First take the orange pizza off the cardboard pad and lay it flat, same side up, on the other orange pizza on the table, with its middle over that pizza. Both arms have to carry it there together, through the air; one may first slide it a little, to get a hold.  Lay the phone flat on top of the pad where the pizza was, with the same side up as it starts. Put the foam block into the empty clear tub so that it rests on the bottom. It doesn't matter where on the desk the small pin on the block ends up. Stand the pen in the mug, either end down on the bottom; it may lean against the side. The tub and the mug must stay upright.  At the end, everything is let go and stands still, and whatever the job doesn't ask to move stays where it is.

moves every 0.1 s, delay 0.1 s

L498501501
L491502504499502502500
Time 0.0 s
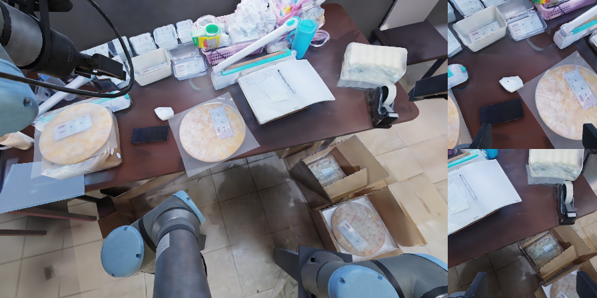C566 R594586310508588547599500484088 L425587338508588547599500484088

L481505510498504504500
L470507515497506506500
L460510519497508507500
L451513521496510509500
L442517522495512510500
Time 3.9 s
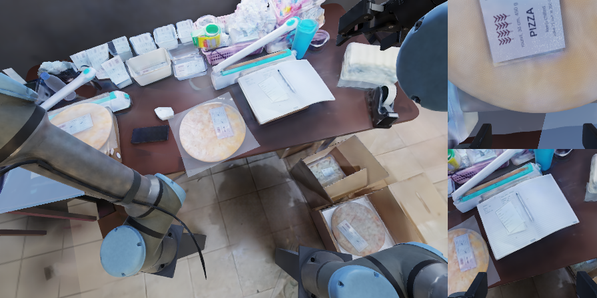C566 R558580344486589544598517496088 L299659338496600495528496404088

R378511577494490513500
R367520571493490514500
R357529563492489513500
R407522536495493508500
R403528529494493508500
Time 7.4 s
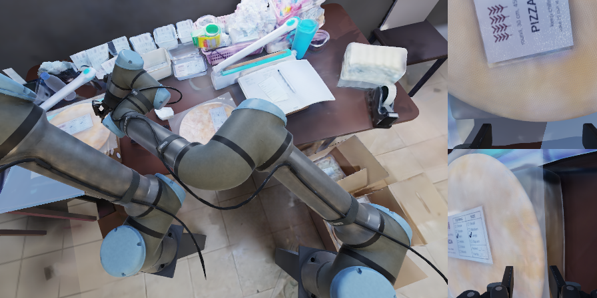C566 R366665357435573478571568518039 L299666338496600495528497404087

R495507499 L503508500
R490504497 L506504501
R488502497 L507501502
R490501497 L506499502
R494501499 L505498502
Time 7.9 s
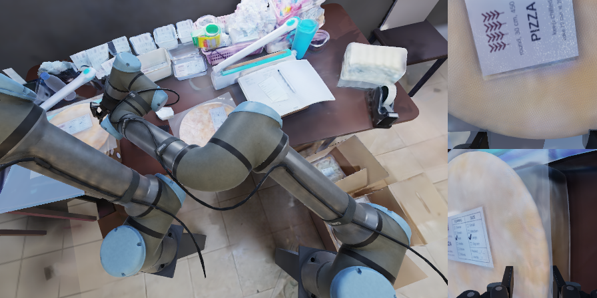C566 R363667356435573478571568518039 L300669338496600495528496404087

R495500498 L506499502
R495500497 L507500502
R495499496 L507500502
R495497496 L506498502
R496494496 L506496503
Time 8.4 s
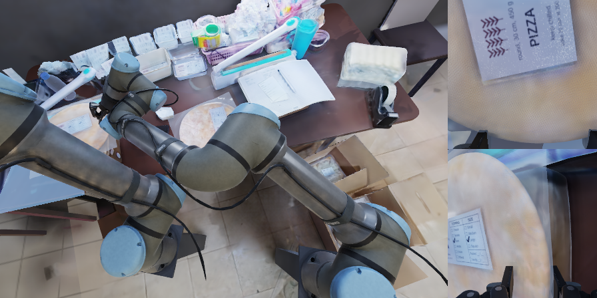C566 R363667356436574479572568518040 L300668338495600495528497404088

R497490496 L507493502
R498488496 L508491502
R500483496 L510488502
R502481497 L512487503
R505480497 L515487503
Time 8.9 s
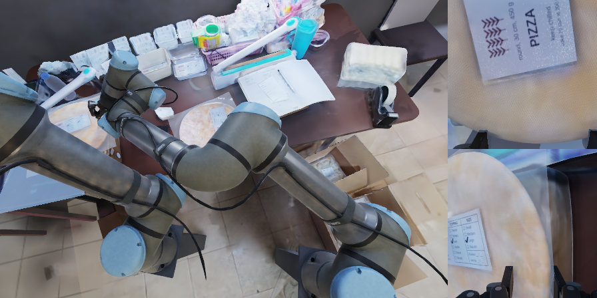C566 R363665356436574479572567518040 L301664338495600495528497404088

R506480497 L516487503
R503486497 L513492502
R500490497 L509497502
R497494496 L507501502
R497495496 L507502502
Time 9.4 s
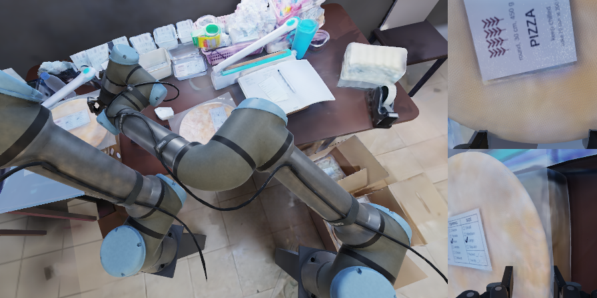C566 R366660356436574479572567518040 L304660338495600495528497404088

R497495497 L506501502
R497494497 L506501502
R496494497 L506501502
R496494497 L506501502
R502494497 L511501503
R509494496500501501500 L516501504500502498500
R513494496 L519501505500502498500
R513493496500502501500 L518501505500503498500
R509494498 L514501504
R509494498 L515500504
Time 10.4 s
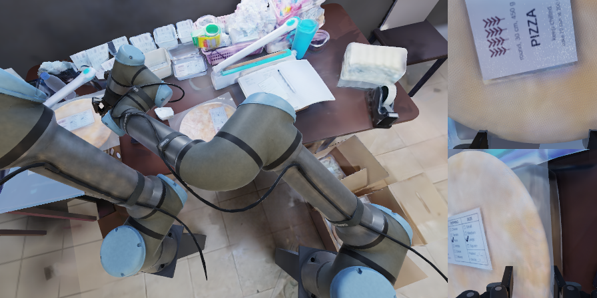C566 R371660355436574480572567516040 L309661339496600495526496404088

R511495498501501500500 L517500504500502499500
R514495497501502500500 L520500505
R513495497 L519501505500503499500
R513495498500502501500 L519500505
R513495498 L519500505500503499500
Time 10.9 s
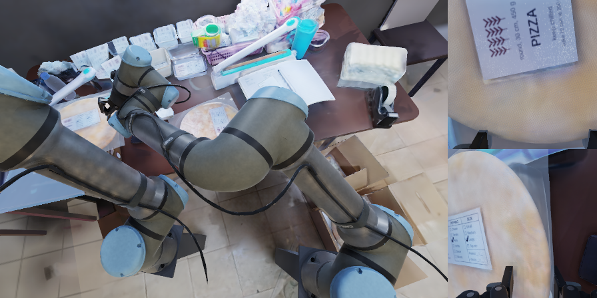C566 R377660355436575482573567514040 L315661340497600495524496403088

R514494497500502501500 L520500505
R513494498 L519501504500503499500
R513494498501502501500 L520500504
R513495498501502500500 L520500505501503499500
R514495497 L520500505
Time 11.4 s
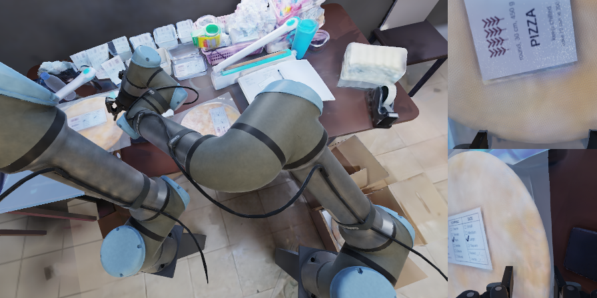C566 R385660355435575484574566512040 L321661342497600495521496402088

R513495497500501500500 L519501505501503499500
R513495498500501501500 L519501504
R513495498500502501500 L520500505500503499500
R514495498 L521500505
R513495497501502501500 L520500504500503499500
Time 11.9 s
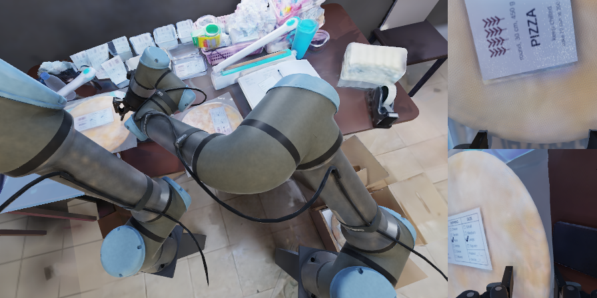C566 R392660354436575486575566509040 L328661344497600496517496402088

R513495497 L520501503
R513494497501502501500 L520501504500503499500
R514494498500502500500 L521501505
R512495498 L519501504500502499500
R512495498500502500500 L519501504500502499500
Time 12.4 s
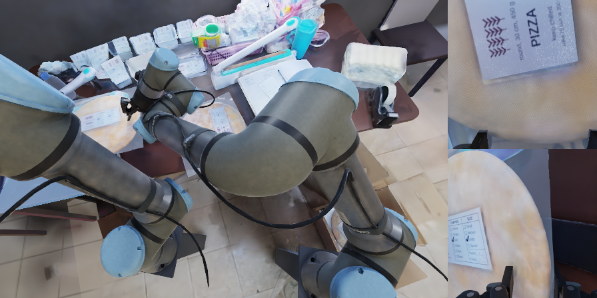C566 R399659354435575488575565507040 L335661345497600496514496401088

R513495498 L520501504500503498500
R514495498501502501500 L521500504500503498500
R513495498 L520500504
R513496498501502501500 L520501504500502499500
R513495498 L521501504500502499500
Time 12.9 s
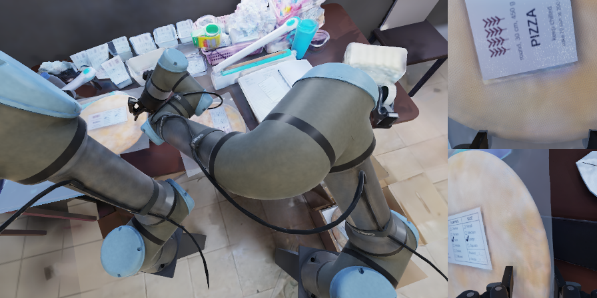C566 R406659353435576490576565505040 L342661347498600496511496401088

R514495498500502500500 L521501504501503499500
R512495498 L520500503
R513495498501502501500 L520501504500503499500
R513496498 L520501504
R514495498501502501500 L521501504500503499500
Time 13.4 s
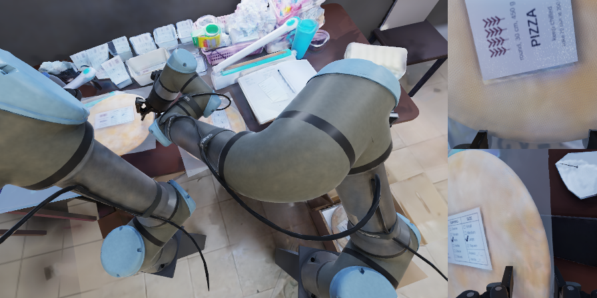C566 R413659353436576492576565503040 L349662348498600496507496400088

R512495498 L520501503
R512495498500502500500 L520500503500502499500
R513496498 L520501503500502498500
R514495498500502500500 L521501503500503498500
R513495498 L520501503500503498500
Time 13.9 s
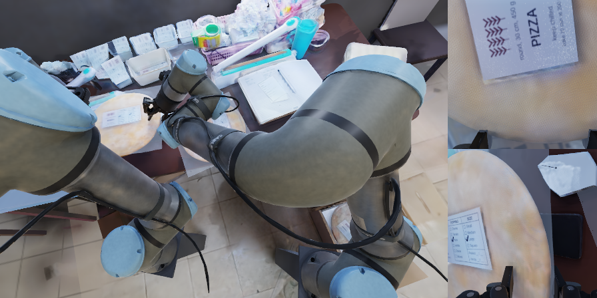C566 R420659352436577494577564500040 L356662350498600496505496400088

R513495499501502501500 L520500504
R513496499501502501500 L520500503500502499500
R514496499 L521501503
R512496498500502500500 L520501503500503499500
R513496498 L520501504
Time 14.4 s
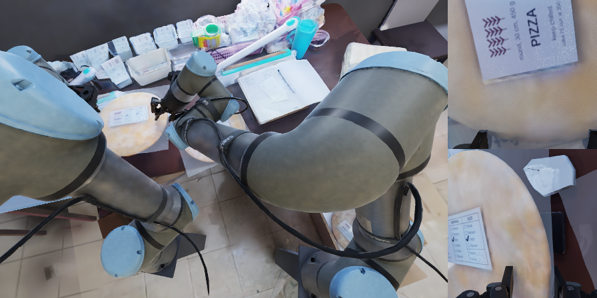C566 R427659352436577496577564498040 L363662351499600496501496400088

R513496498501502501500 L520501503500503499500
R514496499501502501500 L522501503
R512496499 L520500503501502499500
R512495499501502500500 L520500503501502499500
R513495498 L520501503500503498500
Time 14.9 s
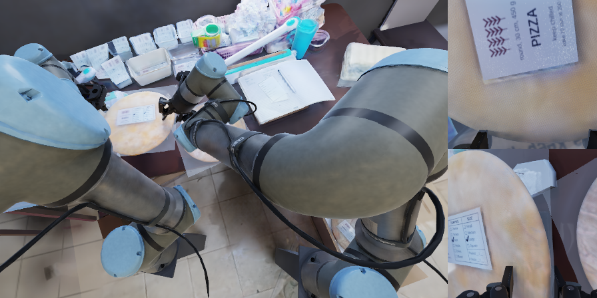C566 R434659351436577499577564495040 L370662353499600497498497400088

R514495498501502500500 L522501503500503499500
R513496499 L521501503
R512496499500502501500 L520501503500502499500
R512496498 L520501503
R513496498500502501500 L521501502500503498500
